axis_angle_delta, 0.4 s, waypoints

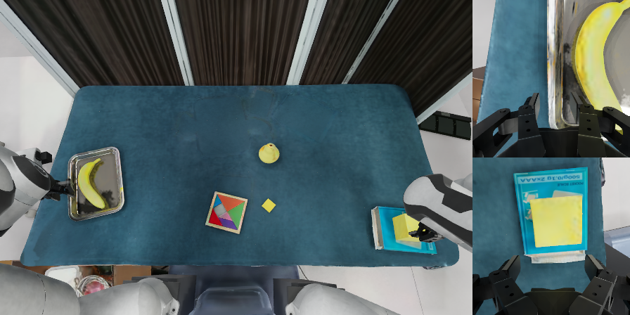R 252 -509 138, -3 0 -100, -99 12 3, 80. L 313 573 59, -1 2 -100, 30 -95 -2, 38. Camera 104 -12 877, 40 1 -92, 3 -100 0

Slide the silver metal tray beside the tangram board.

right position: 0.5 7.2 0.6; rotation: -0.05 -0.26 -0.96 5.9; gripper: 7.9
left position: 0.4 0.3 -2.8; rotation: -0.71 -0.54 -0.45 1.2; gripper: 3.8
